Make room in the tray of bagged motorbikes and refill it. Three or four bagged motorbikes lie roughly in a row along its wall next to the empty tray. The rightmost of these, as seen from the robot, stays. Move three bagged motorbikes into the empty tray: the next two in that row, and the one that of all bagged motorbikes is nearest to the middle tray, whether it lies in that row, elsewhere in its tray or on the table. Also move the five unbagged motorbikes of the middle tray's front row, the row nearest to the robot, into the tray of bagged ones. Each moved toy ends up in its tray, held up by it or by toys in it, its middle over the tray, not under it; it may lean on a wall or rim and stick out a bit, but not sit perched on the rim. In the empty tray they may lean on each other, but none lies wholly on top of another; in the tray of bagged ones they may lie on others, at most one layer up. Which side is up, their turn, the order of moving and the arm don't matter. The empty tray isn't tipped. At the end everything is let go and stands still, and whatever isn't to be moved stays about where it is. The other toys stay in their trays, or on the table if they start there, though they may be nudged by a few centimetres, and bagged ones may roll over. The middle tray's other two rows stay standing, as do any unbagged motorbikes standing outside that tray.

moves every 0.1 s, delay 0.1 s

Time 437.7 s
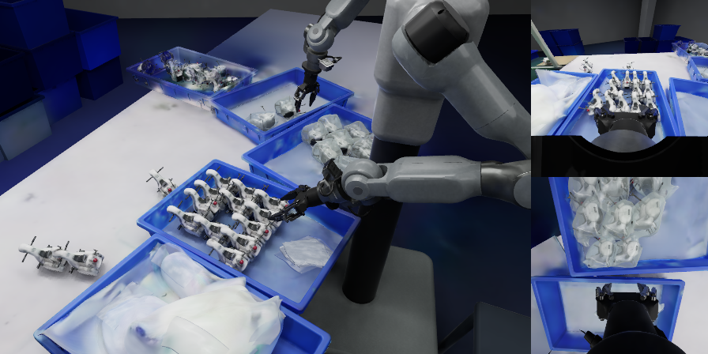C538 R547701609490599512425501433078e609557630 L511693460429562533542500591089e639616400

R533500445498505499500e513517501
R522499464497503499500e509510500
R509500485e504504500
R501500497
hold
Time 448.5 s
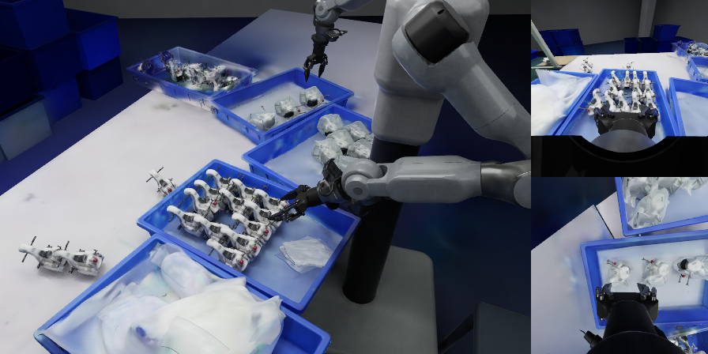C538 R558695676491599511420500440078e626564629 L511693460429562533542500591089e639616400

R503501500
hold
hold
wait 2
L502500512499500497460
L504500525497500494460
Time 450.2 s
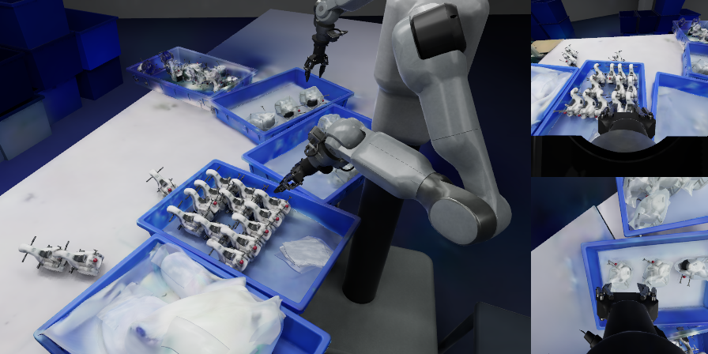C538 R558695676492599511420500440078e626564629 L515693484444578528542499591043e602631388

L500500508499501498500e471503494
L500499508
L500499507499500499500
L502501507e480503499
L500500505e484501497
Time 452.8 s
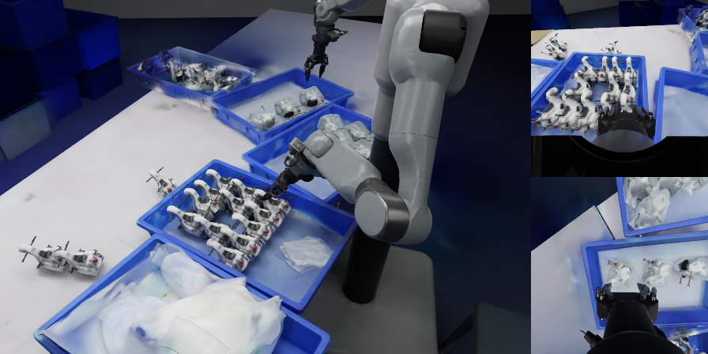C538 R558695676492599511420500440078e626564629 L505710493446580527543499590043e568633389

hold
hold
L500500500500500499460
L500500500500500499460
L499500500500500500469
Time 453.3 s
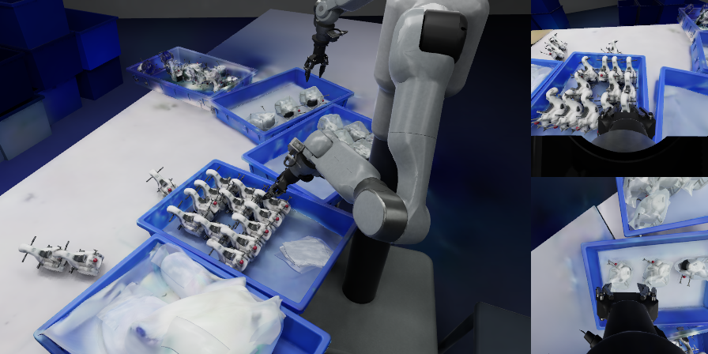C538 R558695676492599511420500440078e626564629 L505710493446580526543499590024e567633388

L499500500500500500476
L500500500500500500476
L500500500500500500476
L508490499
L516481497
L524468498
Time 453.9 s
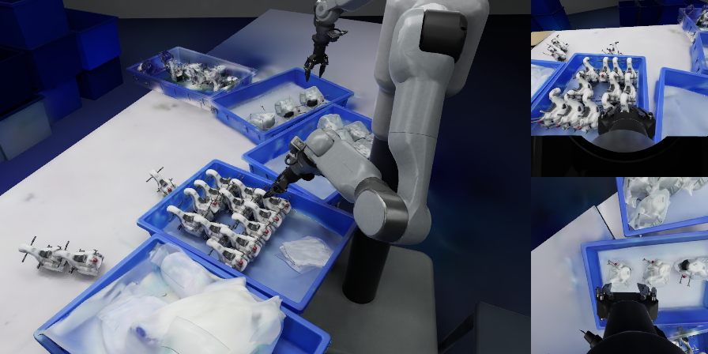C538 R558695676492599511420500440078e626564629 L507706492446580526542499591024e567632388

L526458498e500488486
L519450508501502500490e492494495
L512447518501503500490
L502463530502504500490
L495482537503504500490e478514526
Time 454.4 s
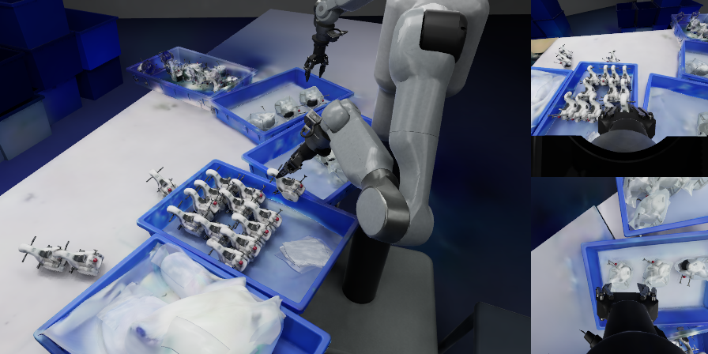C538 R558695676492599511420500440078e626564629 L515685497447580527545499589024e565632388

L493493535501504500490e471512528
L493498536500508501490
L494501537500511500490
L494503535500511500490e467500521
L494503536500510500490e463497522
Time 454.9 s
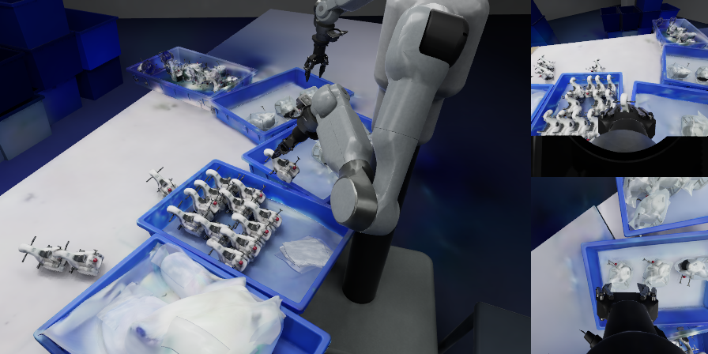C538 R558695676492599511420500440078e626564629 L512684515452580536558498582024e553637401

L493504536500509500490
L494504537500508500490
L497503522499505500490e474494516
L497503523500506500490e469489515
L493504530500509501490
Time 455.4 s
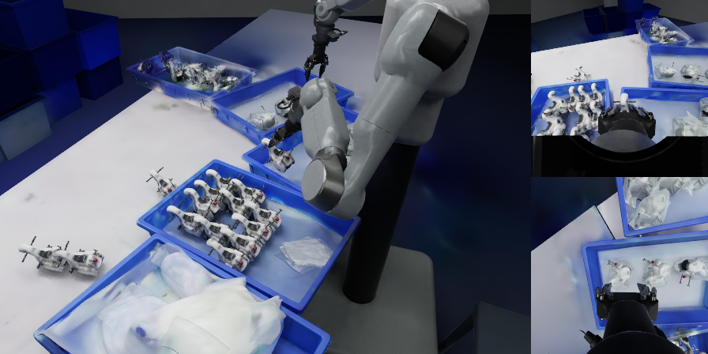C538 R558695676492599511420500440078e626564629 L509685530457580542568499573024e539635411

L493504536500510500490
L496503520499506500490e476489516
L496511517499503500490e476487514
L496520522499505500490
L496521523500505500490
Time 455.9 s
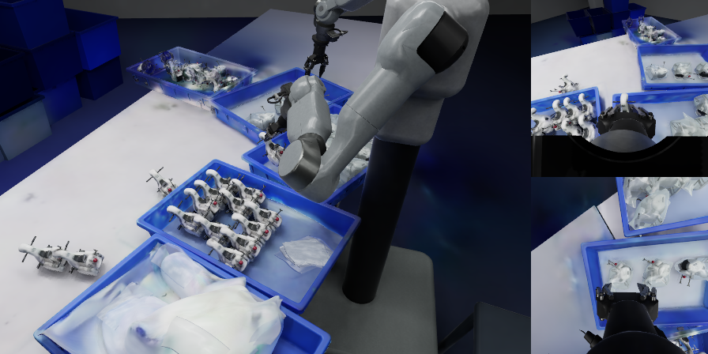C538 R558695676492599511420500440078e626564629 L507690544463580546576498564024e527630420

L496525512
L499528505e486490508
L502527501e483487508
L500520501
L501515502
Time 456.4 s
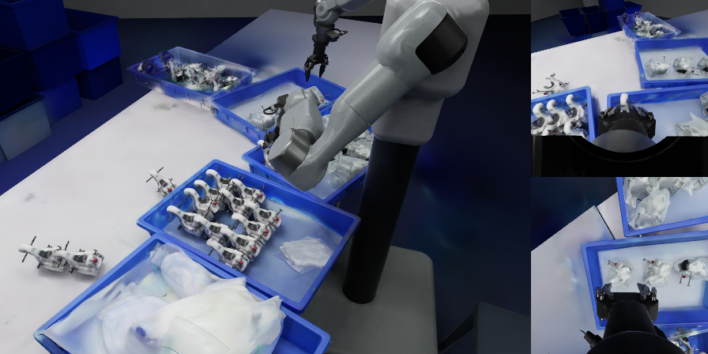C538 R558695676492599511420500440078e626564629 L506702547463580547577499563024e522627425

L501512502
L503511501e490492506
L504510501e488490506
L501507501
L502508501
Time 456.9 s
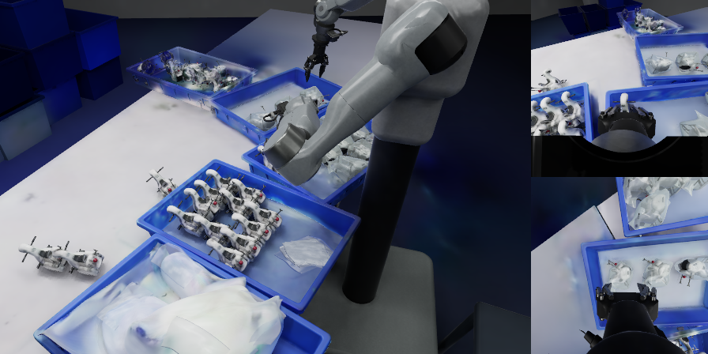C538 R558695676492599511420500440078e626564629 L505707547463580547577499563024e520625427

L502508501
L502508502e495496505
L503506502e493494505
L502502501
L502500501
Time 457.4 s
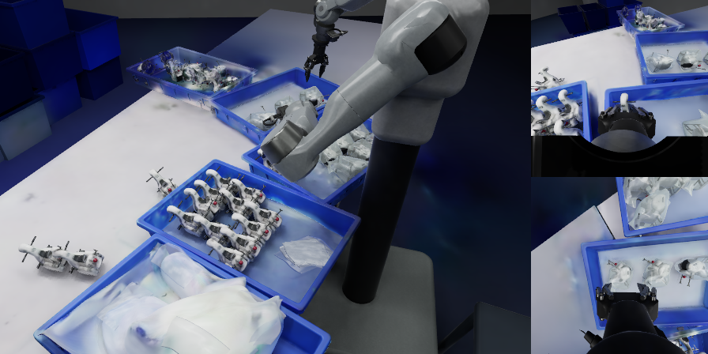C538 R558695676492599511420500440078e626564629 L505709547463580547577499563024e518624428

L502500501
L502500501
L502500501
L502500501
L502500501
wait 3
L501500500500500500519
L500500500500500500519
L503493496500500500516
L507486491500500500505
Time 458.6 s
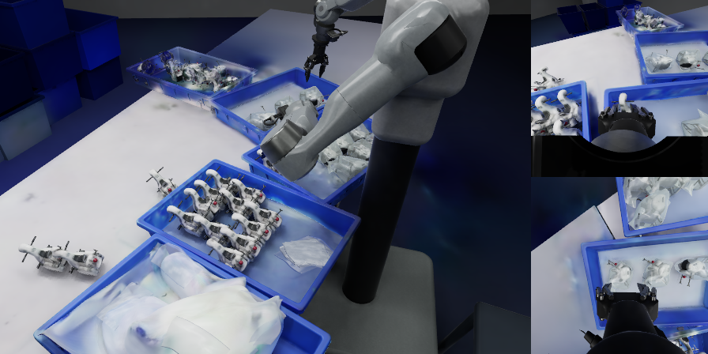C538 R558695676492599511420500440078e626564629 L507709547463580547578498563040e518623427

L509476485e494489484
L510470482e493486481
L508470481
L507473480
L502484488
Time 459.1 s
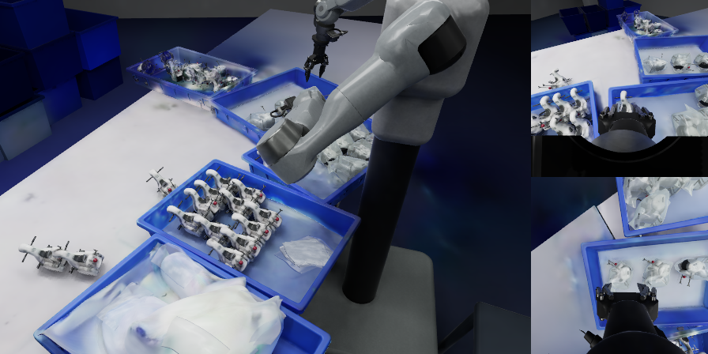C538 R558695676492599511420500440078e626564629 L511696538464580547578498563041e516619420

L499493497
L498499499
L497500498
L497500498
L497500498
L498500499
hold
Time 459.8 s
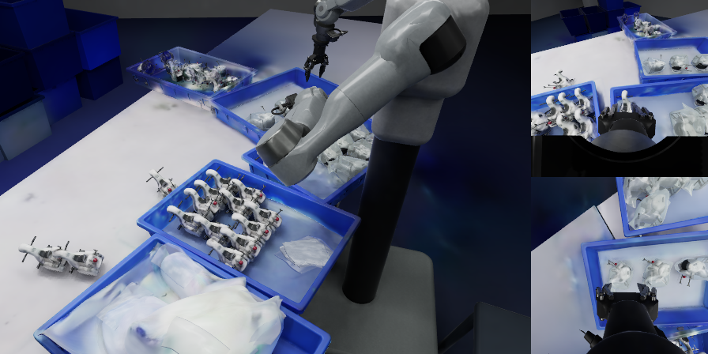C538 R558695676492599511420500440078e626564629 L511694537463580547578498563041e516616414

hold
L497501491500499501500e499496494
L492505467499496502500e497485478
L489509436499492503500e498472458
L491509412499489503500e503461444
L498504400499486502500e510454438
L505496401501484500500e517453440
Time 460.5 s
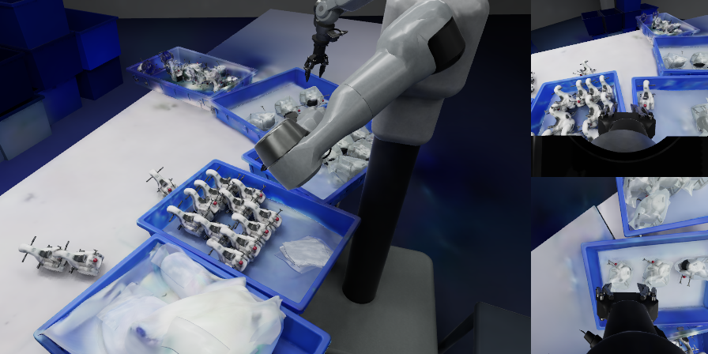C538 R558695676492599511420500440078e626564629 L505697502451578539565503576041e517603397

L512491412502483498500e522456447
L515489433502485498500e522466460
L512491462502491499500e515480477
L507496486501497499500e506491491
L503499498
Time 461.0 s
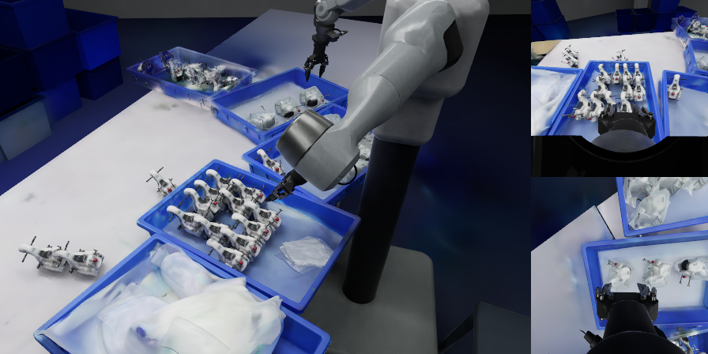C538 R558695676492599511420500440078e626564629 L508693473445578530547499588041e525588378

L502500501
L502500501
L502500501
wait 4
L495508503
L489515506
L483521507
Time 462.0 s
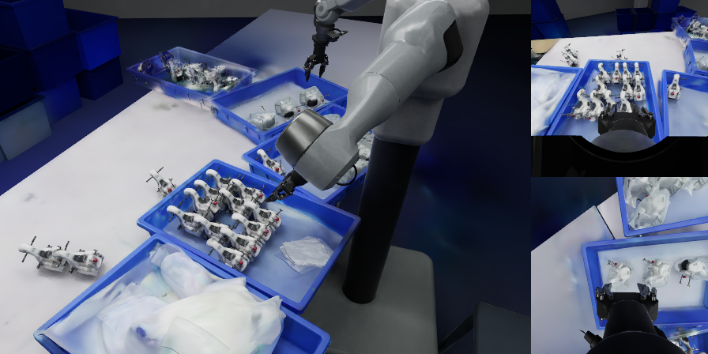C538 R558695676492599511420500440078e626564629 L507696474446578530547499588041e524589379

L482522508
L486518505
L488514504
L490513504
L491511504
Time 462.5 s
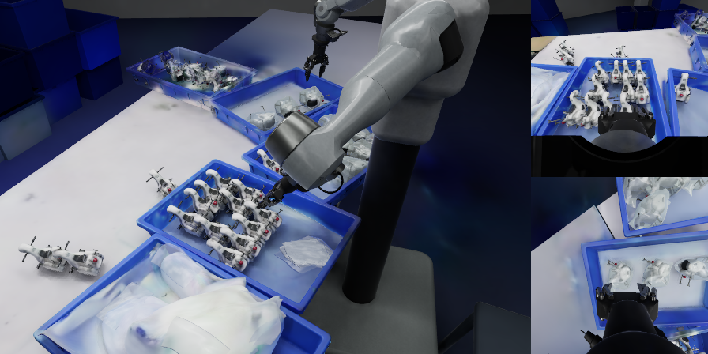C538 R558695676492599511420500440078e626564629 L501704478446578530547499588041e520593384

L493509503
L494506502
L495505502
L496506503
L496506503
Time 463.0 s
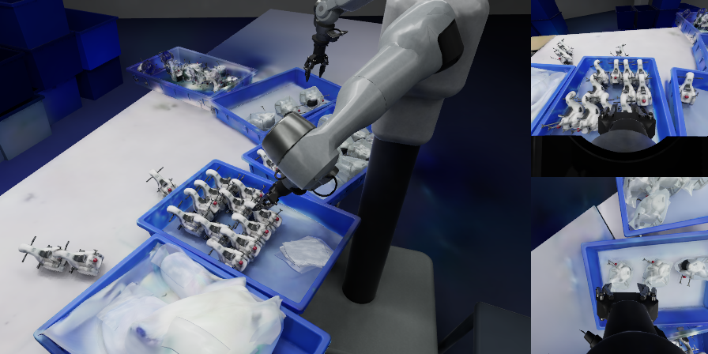C538 R558695676492599511420500440078e626564629 L498708479446578530547499588041e519595387

L495506503
L496505502
L498502501
hold
hold
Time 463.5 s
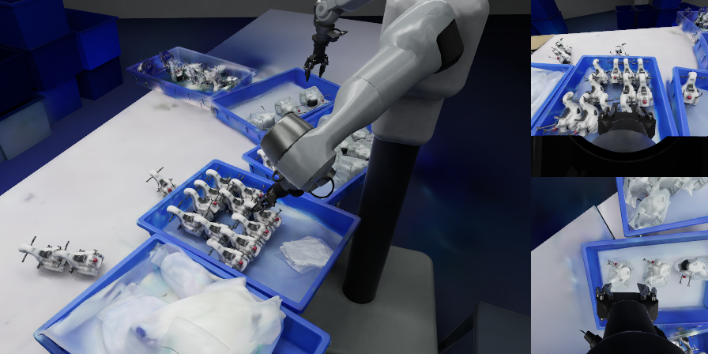C538 R558695676492599511420500440078e626564629 L497710479445578530547499588041e518596388

hold
L499501501500500500460
L499501501500500500460
L500500500500500500471
L500500500500500500476
L500500500500500500476
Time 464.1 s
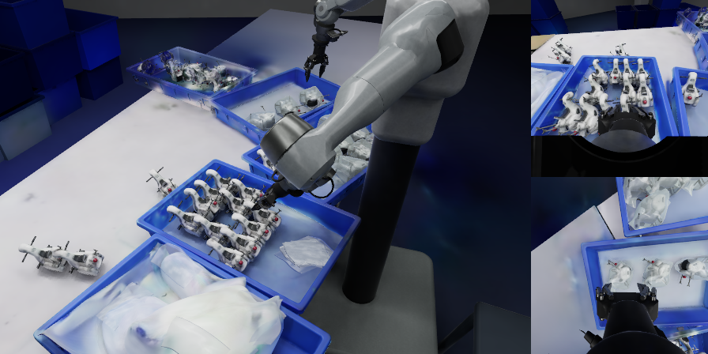C538 R558695676492599511420500440078e626564629 L497710480445578530547499588024e519595387

L500500500500500500476
L508491498
L515483496
L522469495
L524460496
L521452506
L515449513
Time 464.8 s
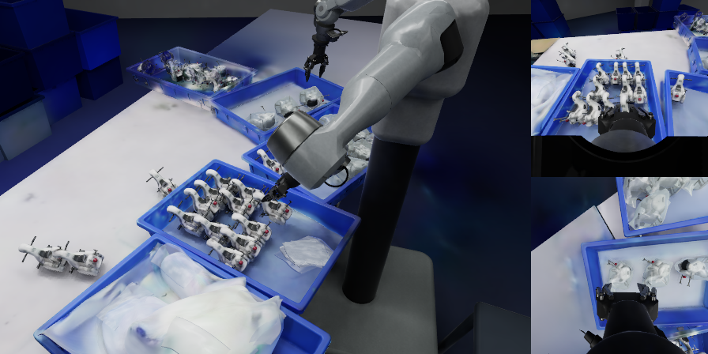C538 R558695676492599511420500440078e626564629 L506694477445579529547500588024e520591384

L510454530502503500490
L507462542501504501490
L506474544501504501490
L505484540502504501490
L504490535
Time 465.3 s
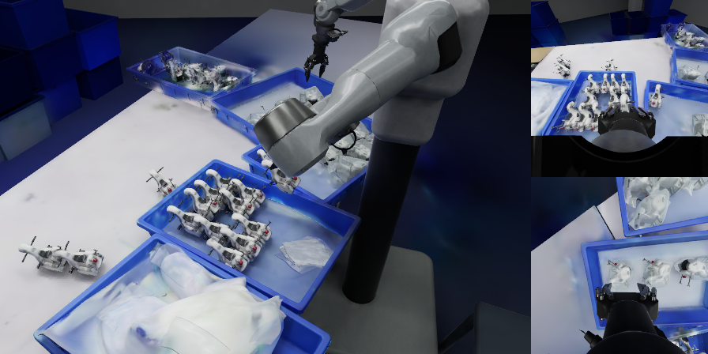C538 R558695676492599511420500440078e626564629 L511678495447578533551498586024e514591392

L501494521
L502498522500505500490
L503501529499508500490
L502498537500509501490
L500498522500505501490
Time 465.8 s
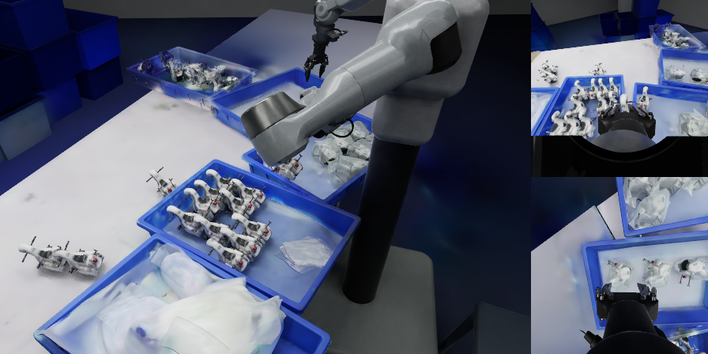C538 R558695676492599511420500440078e626564629 L514677510451578538560499580024e508595405

L500499522500504500490
L503501530500505500490
L502500537501506501490
L501501521500503501490e492499523
L501501522500503501490e492497524
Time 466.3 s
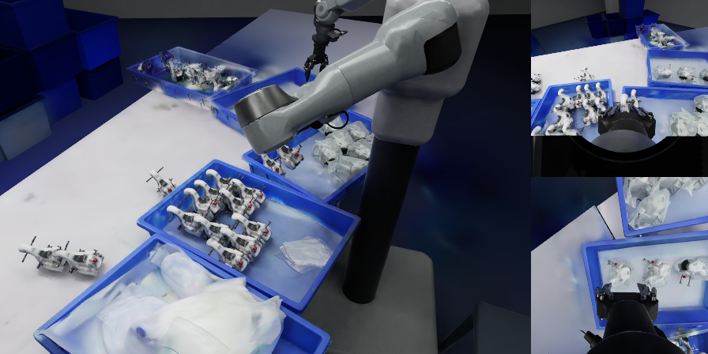C538 R558695676492599511420500440078e626564629 L515677523454578542566498575024e504598417

L503502530500505500490
L503501536500506500490
L499500521500503501490
L500500522500503501490
L502501530500505501490
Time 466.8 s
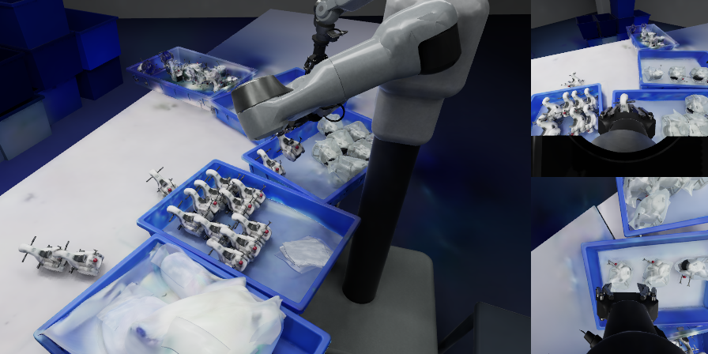C538 R558695676492599511420500440078e626564629 L518679536457578545571499570024e501598429

L503500537501506501490
L500501521500503500490
L500505521500503500490
L502509529500506501490
L503510533500507501490
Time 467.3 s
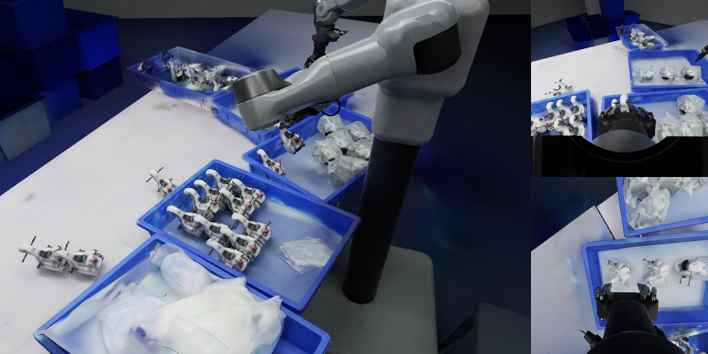C538 R558695676492599511420500440078e626564629 L520680551462578550578498563024e501600440

L500522521500503501490
L498532511
L500538505
L499534504e513524502
L499531501e513524497
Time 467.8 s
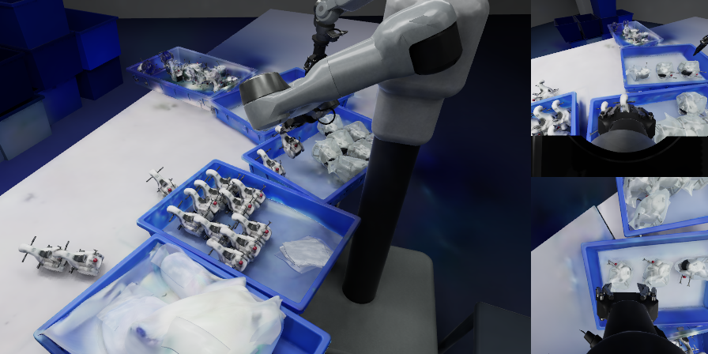C538 R558695676492599511420500440078e626564629 L521694559463577551580499560024e504606447

L499526498
L497520498
L498514499
L500511500e508512496
L499510501e509513495
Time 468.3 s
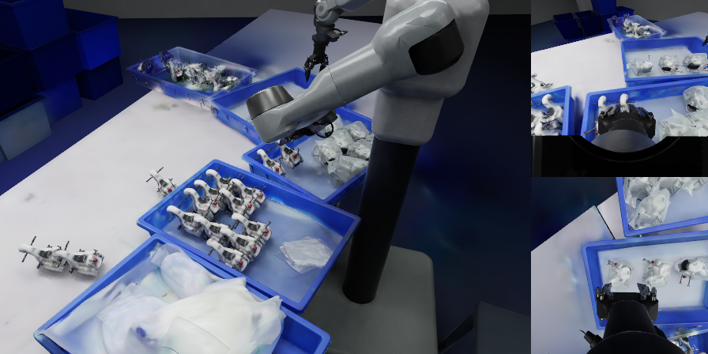C538 R558695676492599511420500440078e626564629 L521704559463577551580499560024e509613447

L499510499
L497508499
L498507500
L499507500e507509496
L500507500e508511495
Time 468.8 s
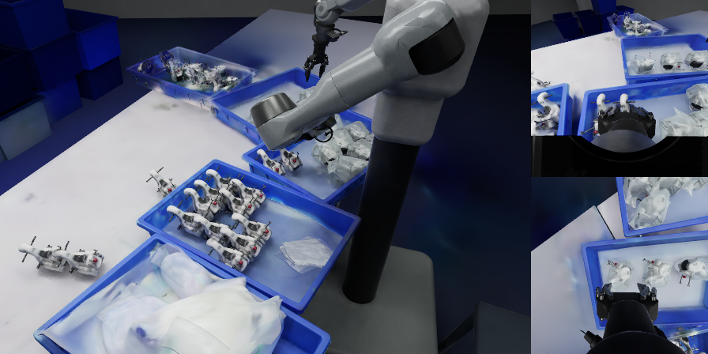C538 R558695676492599511420500440078e626564629 L521708559463578551580499560024e511617446

L499505499
L498502499
L498500499
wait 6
L500500500499500500519
L500499500499500500519
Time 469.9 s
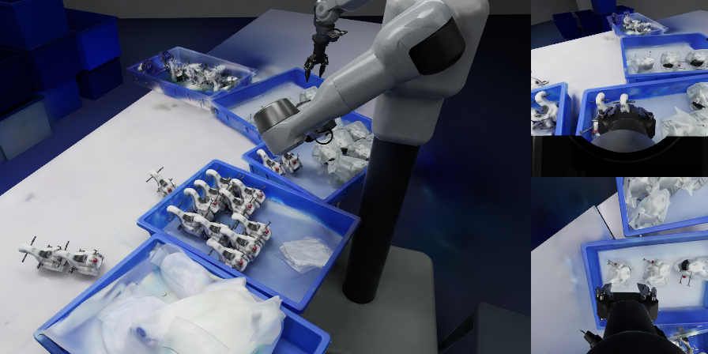C538 R558695676492599511420500440078e626564629 L521709558463578551580499560025e513619444

L504491496500500500516
L507483492500500500505
L511474484e499499479
L513467480e498497475
L509463476
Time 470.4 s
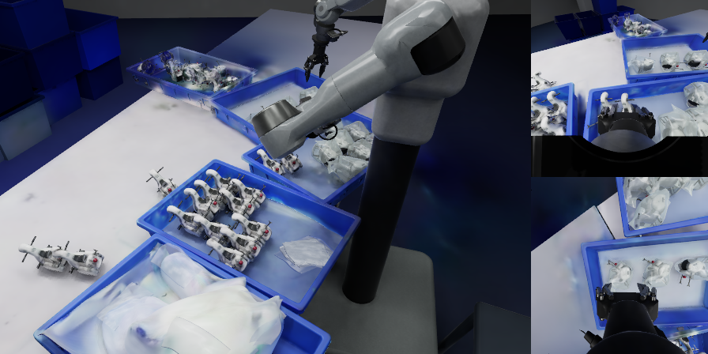C538 R558695676492599511420500440078e626564629 L524700552462578550579500561041e511617437

L502462472
L495465473
L496470476
L498483487
L500494497
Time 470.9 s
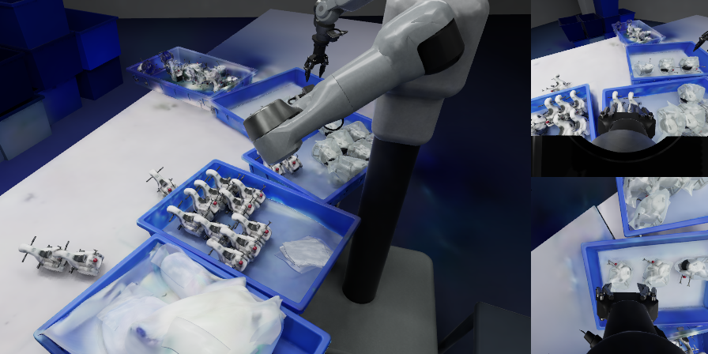C538 R558695676492599511420500440078e626564629 L522685539463578550580499561041e509611424

hold
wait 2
L499502496501499499500e502501494
L494506485502496497500e508504479
L485512468503490496500e517507460
L479516452504486495500e527506444
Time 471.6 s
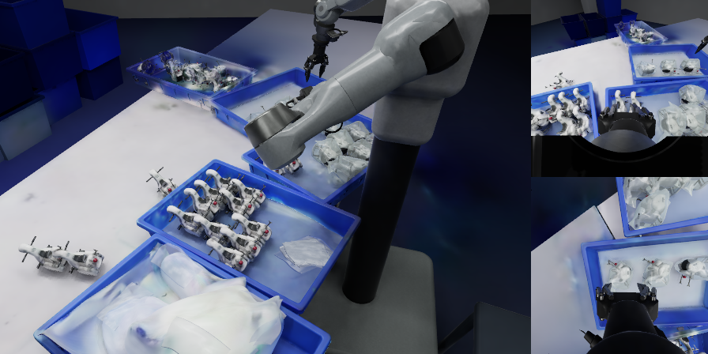C538 R558695676492599511420500440078e626564629 L519687533462578550575495566041e513610414

L477519437504484495500e536501433
L474519422503483497500e544493428
L476516412501484500500e549483428
L479511406499485502500e550472433
L485505408498488503500e547463442
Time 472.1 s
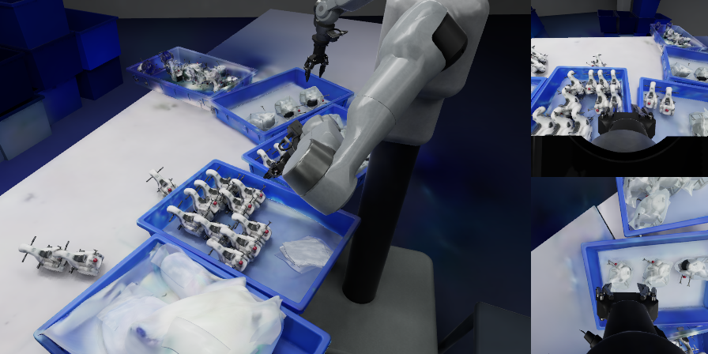C538 R558695676492599511420500440078e626564629 L505696493450577541553490584041e532604382

L488499415497492504500e541458453
L492495429496495505500e533459465
L495493447496497504500e523467477
L500495470498498502500e514479487
L500497489e505492495
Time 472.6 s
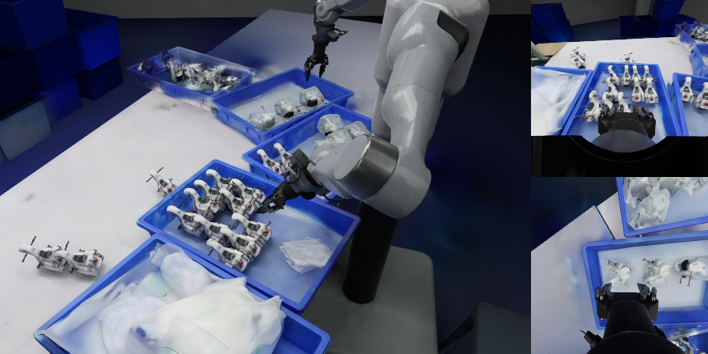C538 R558695676492599511420500440078e626564629 L500694460441575531545499589041e548589363

hold
hold
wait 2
L494507502
L488514504
L483521506
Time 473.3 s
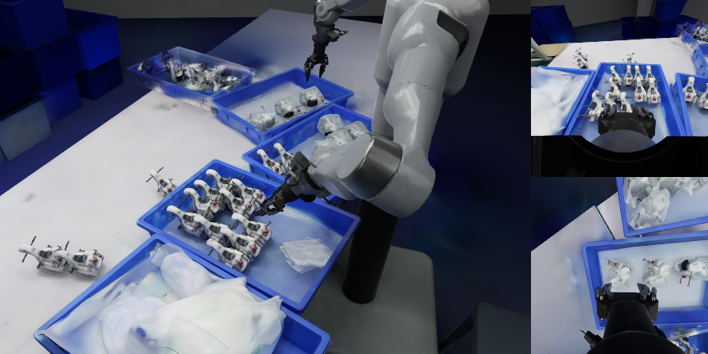C538 R558695676492599511420500440078e626564629 L499696461441574531546499589041e548589364

L482522506
L486517504
L489514504
L490512504
L491510504
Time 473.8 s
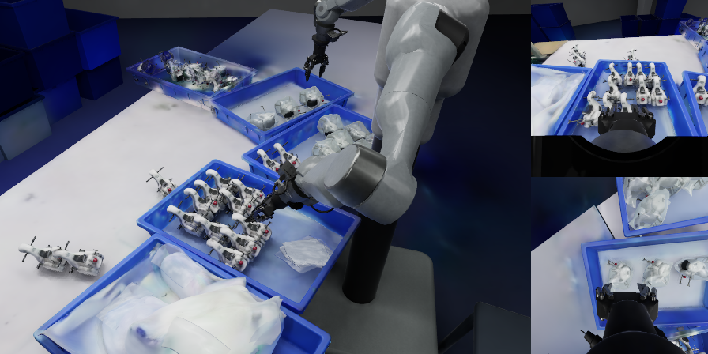C538 R558695676492599511420500440078e626564629 L493705463441574531545499589041e545596367

L492509503
L494507503
L495505502
L495505503
L495506503
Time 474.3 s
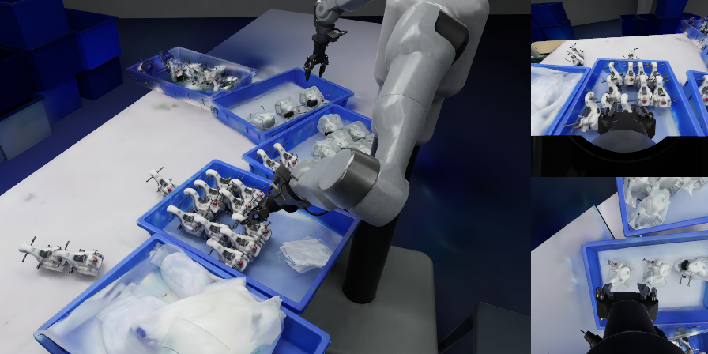C538 R558695676492599511420500440078e626564629 L490708464441574531545499589041e544599369

L495506503
L496505502
L498502502
hold
hold
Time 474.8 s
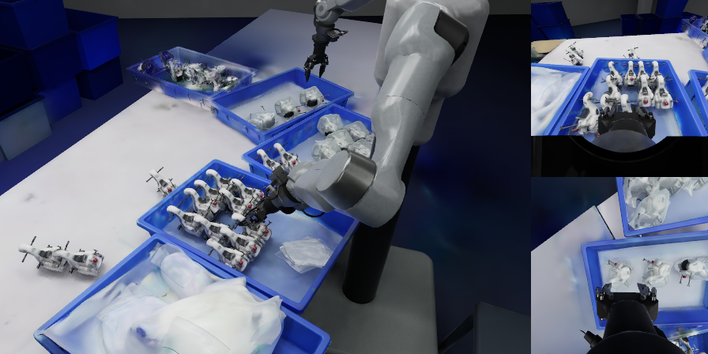C538 R558695676492599511420500440078e626564629 L489710465441574531545499589041e543601371

hold
L499500501500500500460
L499500501500500500460
L500500501500500500470
L500500500500500500476
L500500500500500500476
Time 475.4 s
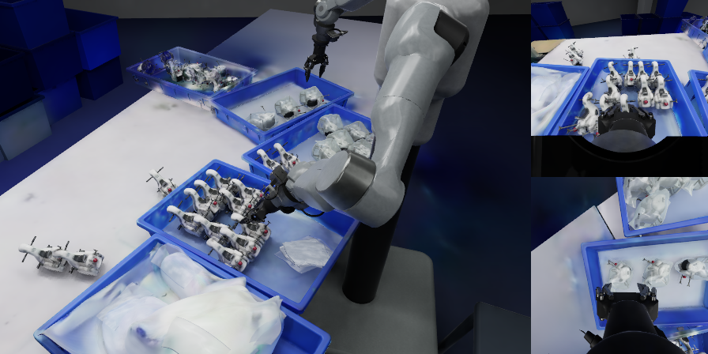C538 R558695676492599511420500440078e626564629 L488710465441574531545499589024e543600370

L500500500500500500476
L507491498
L515482496
L523469495
L528460497
L525452506501503499490
